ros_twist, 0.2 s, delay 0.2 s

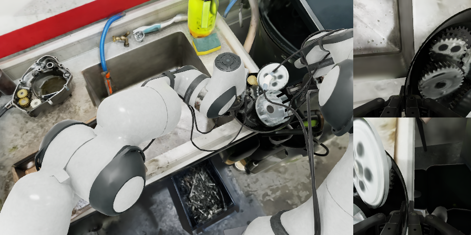R 518 -559 67, 29 28 -91, 26 -94 -21, 7. L 462 -329 66, -3 -23 -97, 21 -95 22, 6. Camera 82 -41 1015, 39 -7 -92, -18 -98 0

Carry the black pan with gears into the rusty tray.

right_twist: {linear: {x: -0.006, y: 0.013, z: -0.015}, angular: {x: -0.01, y: -0.01, z: 0.00}}
right_gripper: {position: 0.000}
left_twist: {linear: {x: -0.008, y: 0.005, z: -0.004}, angular: {x: -0.01, y: -0.04, z: -0.04}}
left_gripper: {position: 0.000}
